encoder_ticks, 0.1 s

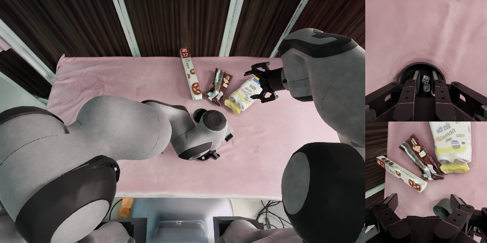R joints 17 6 -34 -131 60 129 -44, 556 -306 202, 34 54 -77, -76 -31 -57, 85. L joints -22 25 -23 -133 22 154 -55, 345 -134 23, 0 0 -100, -81 -59 0, 20. Camera 119 -53 857, 40 2 -91, -2 -100 -3
2237,2119,1661,562,2731,3521,1546,85,1796,2329,1786,535,2297,3804,1427,20

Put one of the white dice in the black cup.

2237,2119,1661,562,2731,3521,1546,85,1797,2327,1785,534,2296,3803,1429,0
